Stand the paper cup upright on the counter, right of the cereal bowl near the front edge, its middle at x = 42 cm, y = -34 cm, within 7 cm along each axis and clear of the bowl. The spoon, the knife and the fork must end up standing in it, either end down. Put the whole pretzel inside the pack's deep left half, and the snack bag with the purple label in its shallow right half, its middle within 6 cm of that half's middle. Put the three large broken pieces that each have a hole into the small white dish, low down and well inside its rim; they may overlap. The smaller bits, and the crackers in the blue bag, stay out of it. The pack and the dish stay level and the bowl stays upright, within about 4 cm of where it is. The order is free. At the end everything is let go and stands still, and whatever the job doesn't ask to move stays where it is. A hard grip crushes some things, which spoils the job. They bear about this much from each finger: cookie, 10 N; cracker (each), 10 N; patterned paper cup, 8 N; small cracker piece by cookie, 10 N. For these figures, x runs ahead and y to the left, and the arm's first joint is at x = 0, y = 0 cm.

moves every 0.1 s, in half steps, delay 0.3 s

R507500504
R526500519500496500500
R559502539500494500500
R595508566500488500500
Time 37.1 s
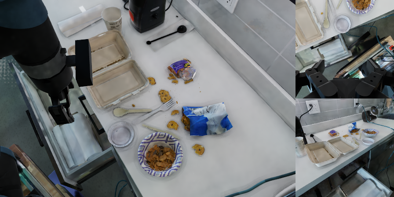C562 R455624309498600497517498401085

R632518595502484500500
R666532624502480500500
R694554651502476499500
R656548623502480499500
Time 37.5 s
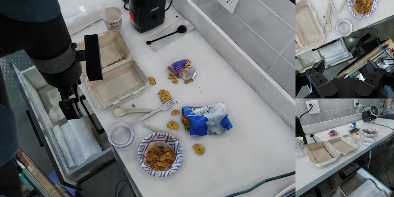C562 R461624313498600497519498402085

R668570639502478499500
R679596656502476500500
R643584626500480500500
R656612648500478500500
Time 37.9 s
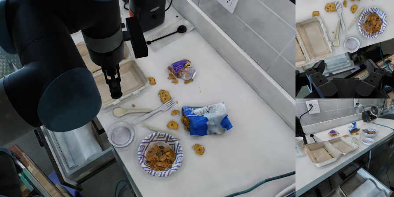C562 R482628328499600498527499404085

R661640662500476500500
R627620631500482500500
R632646644502480500500
R629668650502478500500
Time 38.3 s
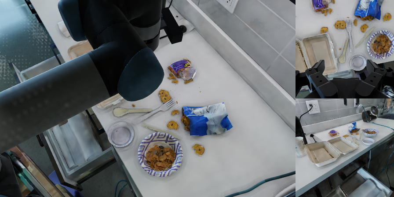C562 R501638345499600499536499407085

R599638618502482500500
R596658624502480500500
R587664619500482500500
R579668615500482500500
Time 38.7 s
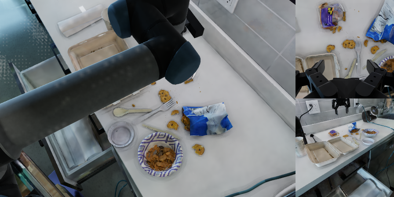C562 R518655362499600499543499410085

R566658604500484500500
R549626579500488500500
R529588552500492500500
R515554530
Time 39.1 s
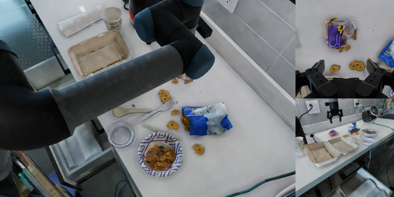C562 R529673377500600500550500413085

R506530516
R502518509
R499512504
R499508504
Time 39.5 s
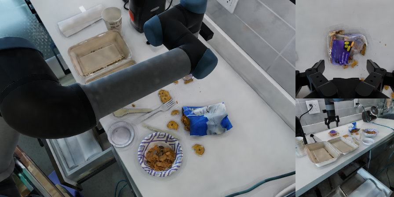C562 R534684384500600500553500415085

R498506501
R498504501
hold
hold
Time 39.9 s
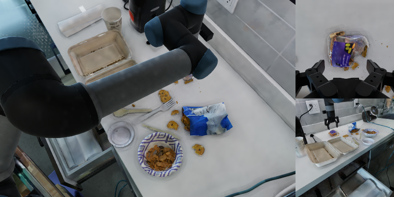C562 R535686385500600500554500416085

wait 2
R499526504
R497574514500504500500
R494600517500506500500
R494590515
R495566511
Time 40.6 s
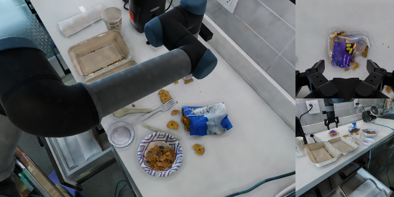C562 R534687385500600500554500416085

R497540505
R498522501
R496512499
R496508499
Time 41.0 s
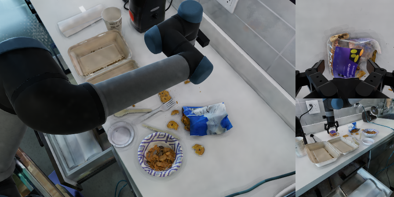C562 R534697387500600500552500415085

R497504497
R499502498
hold
hold
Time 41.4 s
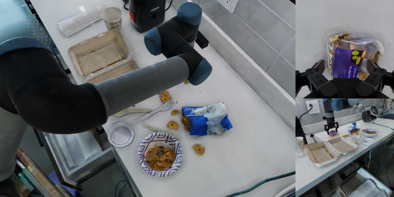C562 R534699388500600500552500414085

hold
hold
R502498500500500500460
R502498500500500500460
R502498500500500500460
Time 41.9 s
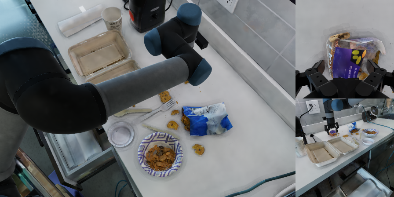C562 R534700387500600500552500414085

hold
R502498500500500500460
R502498500500500500469
R500500500500500500470
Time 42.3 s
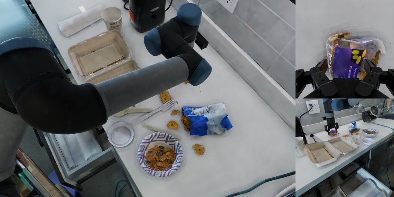C562 R533699387500600500552500414068

R500500500500500500470
hold
hold
hold
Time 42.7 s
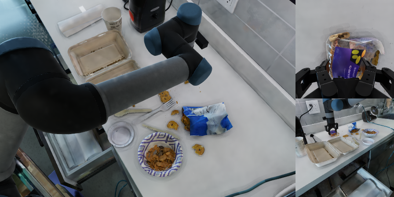C562 R534699387500600500552500414060

hold
R490482498
R481462495
R452434486
R425408480
R397392474
R380384467
R369382465
R395410473
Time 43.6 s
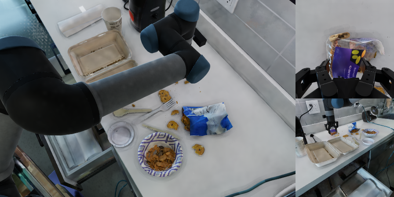C562 R529693386499600499551500414060

R391412472
R388412469
R376404467
R365398464
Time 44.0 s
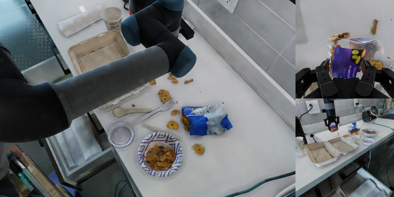C562 R517682383499600499551500414060

R359394462
R390418470
R388420469
R385418466
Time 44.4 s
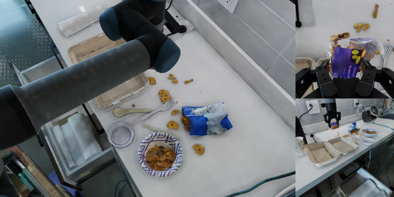C562 R502670379499600499551500414060

R408434474
R431452479
R458470488
R475484492
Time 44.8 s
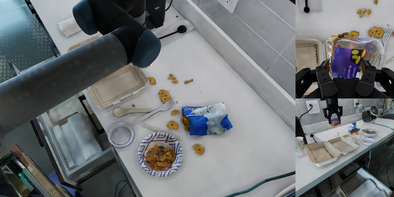C562 R491661376500600500551500414060

R484490496
R490494498
R492496498
R496498499
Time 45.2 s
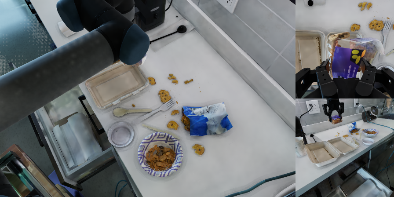C562 R483656373500600500551500414060

hold
hold
hold
hold
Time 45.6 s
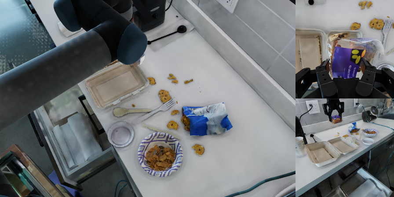C562 R482655373500600500552500414060

R500520502
R489568504
R473632502
R452692495
R432730484
R422730473
R429692471
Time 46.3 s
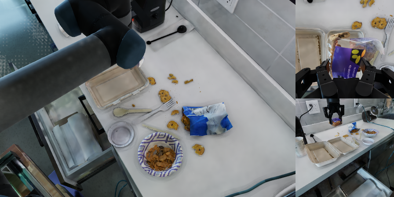C562 R480662373500600500552500414059

R446634477
R467582484
R481544491
R491524496
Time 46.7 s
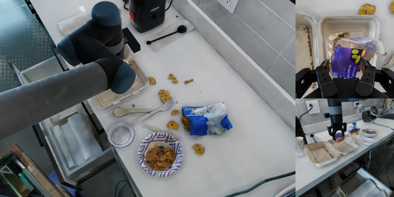C562 R472687371500600500552500414059

R496514499
R498510500
R500508500
R500504500
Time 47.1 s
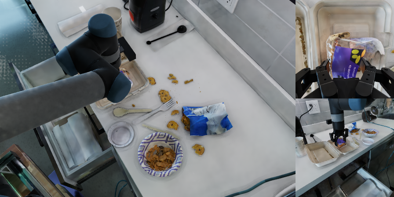C562 R469694369500600500552500414059

hold
hold
hold
hold
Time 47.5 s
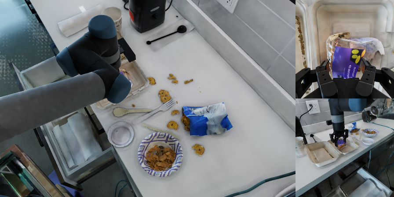C562 R469695369500600500552500414059

R500498500500500498514
R500498500500500498511
R500498500500500500511
R500498500500500500511
R500498500500500500510
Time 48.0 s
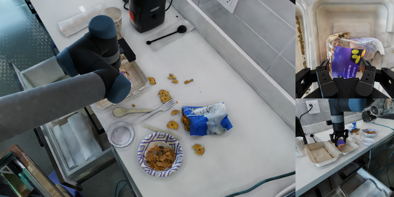C562 R469695369500600500552500414059

hold
hold
hold
hold
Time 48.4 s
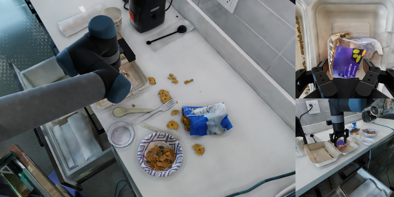C562 R469695369500600499552500414070

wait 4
R502486500
R502474500
R502454500500500500482
R502436500500500500482
R502446500500500500482
R500460500
R500476500502500500492
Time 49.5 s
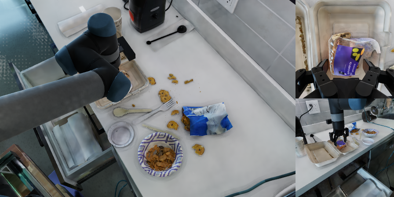C562 R469693369500600500552500414070

R500488500
R502494500
hold
hold
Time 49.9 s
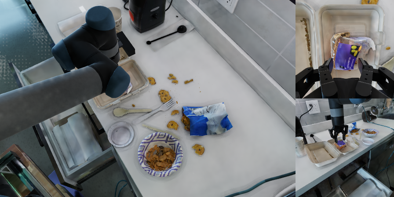C562 R469687369500600500552500414052

R507500497
R520496492500496500500
R543492485500492500500
R570484473498486500500
R599478462498480500500
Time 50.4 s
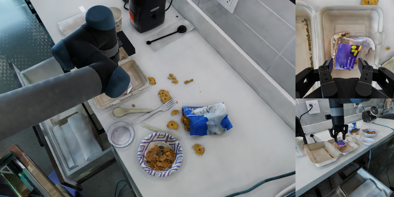C562 R469686369500600500552501414052

R626474448498474500500
R650470431500468500500
R668466415500464500500
R681462395500460500500
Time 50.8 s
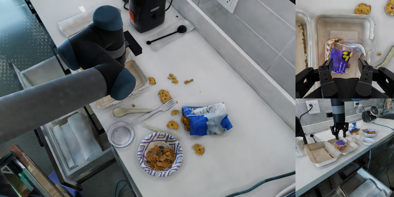C562 R477684367500600500556500417052

R689458378498456500500
R691456362498454500500
R690454350498454501500
R682454338498454501500
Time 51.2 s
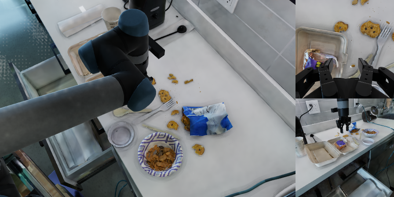C562 R496679357500600501567500426052

R672454329500454502500
R660456326500456502500
R644460327500458502500
R626464333500462502500
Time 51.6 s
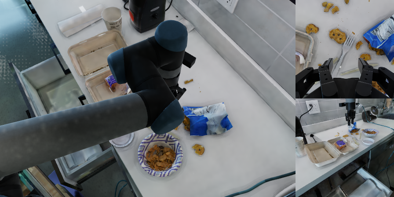C562 R516674343501600500579500439052

R608468347500466502500
R588474365500470502500
R570480389500476502500
R549488417500482500500
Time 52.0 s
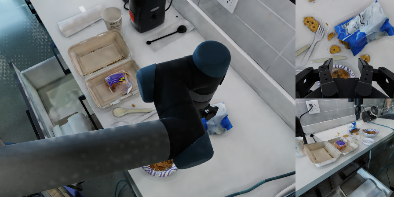C562 R537667320500600500590500456052

R531496448500488500500
R518502469500494500500
R510504486
R506506493
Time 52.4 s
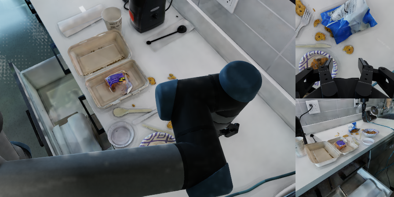C562 R546663305500600501594500466052

R503506497
R502508499
R500508500
R500506500
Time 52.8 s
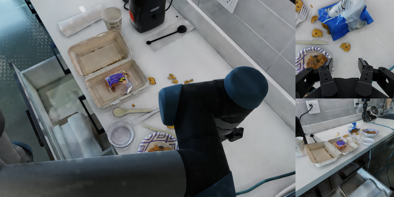C562 R547663303501600501595500467052

R500504500
hold
hold
R502520500
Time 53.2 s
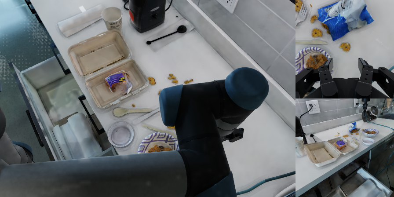C562 R548663302500600501595500467052

R506568501
R508630502
R504684501
R496706499
R490682500
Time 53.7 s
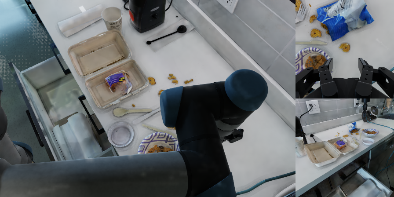C562 R548666303500600501595500467052

R488630499
R490580500
R492544500
R494522499
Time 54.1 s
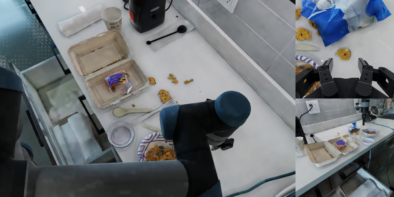C562 R549688303501600501595500467052

R496512499
R496506499
R496504499
R498500500
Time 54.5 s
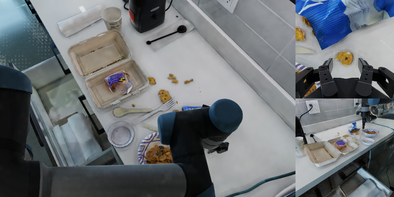C562 R548695303501600501595500467052

hold
hold
hold
R500500502
